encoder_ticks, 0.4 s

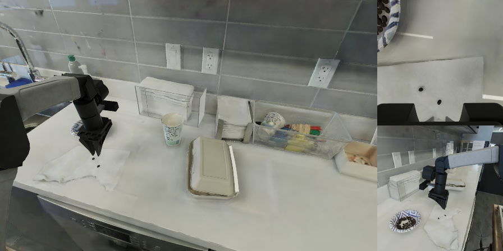R joints 10 128 114 -71 -1 0, 404 74 67, 8 3 -100, 17 -99 -2, 17. Camera 53 -374 564, 75 24 -62, 32 -95 2
2160,3503,3343,1238,2036,2052,17

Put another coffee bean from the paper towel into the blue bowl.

2163,3511,3331,1230,2045,2054,17
